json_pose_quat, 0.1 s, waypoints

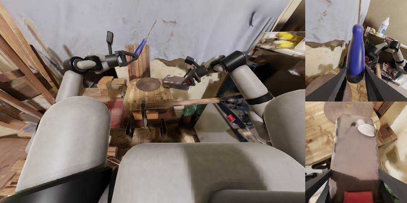R 531 -137 296, 27 63 -72, 92 -39 0, 73. L 534 147 439, 37 -93 4, -88 -34 34, 31. Base. Camera 62 60 585, 71 0 -71, -1 -100 0
{"right": {"position": [0.531, -0.137, 0.296], "rotation": [0.204, -0.773, -0.515, -0.310], "gripper": 0.073}, "left": {"position": [0.534, 0.147, 0.439], "rotation": [0.499, 0.633, -0.284, 0.519], "gripper": 0.031}, "base": [0.000, 0.000, 0.000]}

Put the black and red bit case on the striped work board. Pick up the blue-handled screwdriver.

{"right": {"position": [0.522, -0.106, 0.299], "rotation": [0.220, -0.757, -0.537, -0.300], "gripper": 0.032}, "left": {"position": [0.533, 0.133, 0.446], "rotation": [0.509, 0.622, -0.289, 0.519], "gripper": 0.000}}
